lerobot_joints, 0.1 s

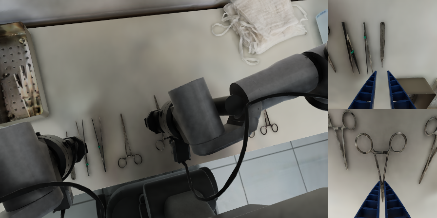R joints -70 -22 84 -103 130 -84 8, 270 36 51, 16 1 -99, -7 100 0, 7. L joints -63 90 -97 -135 -132 -50 11, 241 299 78, 13 0 -99, -2 100 -1, 21. Camera 191 172 703, 14 -22 -97, -23 -96 18
{"right_j1.pos": -69.7, "right_j2.pos": -21.6, "right_j3.pos": 84.3, "right_j4.pos": -103.3, "right_j5.pos": 130.4, "right_j6.pos": -83.7, "right_j7.pos": 8.1, "right_grip.pos": 7, "left_j1.pos": -62.7, "left_j2.pos": 89.9, "left_j3.pos": -96.8, "left_j4.pos": -135.2, "left_j5.pos": -132.3, "left_j6.pos": -50.4, "left_j7.pos": 11.5, "left_grip.pos": 21}

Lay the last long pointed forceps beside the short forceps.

{"right_j1.pos": -67.7, "right_j2.pos": -16.8, "right_j3.pos": 88.8, "right_j4.pos": -100.7, "right_j5.pos": 133.5, "right_j6.pos": -82.8, "right_j7.pos": 16.5, "right_grip.pos": 0, "left_j1.pos": -62.7, "left_j2.pos": 89.9, "left_j3.pos": -96.8, "left_j4.pos": -135.2, "left_j5.pos": -132.3, "left_j6.pos": -50.4, "left_j7.pos": 11.5, "left_grip.pos": 22}
